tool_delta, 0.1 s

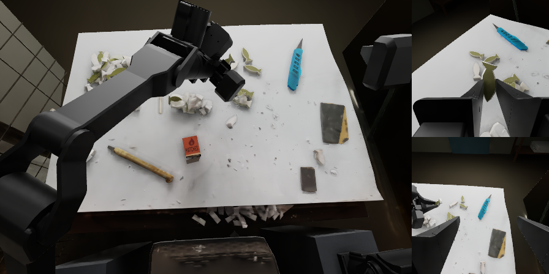R 296 262 244, -10 63 77, 99 -1 14, 86. L 51 454 362, 55 65 52, 66 4 -75, 15. Camera 559, 2 94 35, 100 -2 0

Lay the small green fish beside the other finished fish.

R500500500 L509530553499499497497
